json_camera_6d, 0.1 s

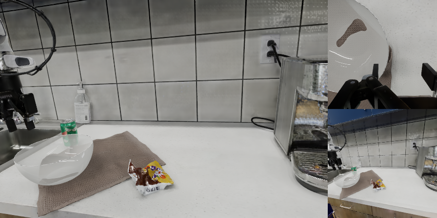R -423 58 599, 18 96 24, -95 11 28, 67. Camera 333, -6 -96 -26
{"arm": {"position": [-0.423, 0.058, 0.599], "rotation": [-0.237, 0.274, -0.932, -0.955, 0.112, 0.276], "gripper": 0.067}}

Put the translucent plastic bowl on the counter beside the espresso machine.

{"arm": {"position": [-0.408, 0.091, 0.593], "rotation": [-0.227, 0.268, -0.936, -0.957, 0.117, 0.266], "gripper": 0.049}}
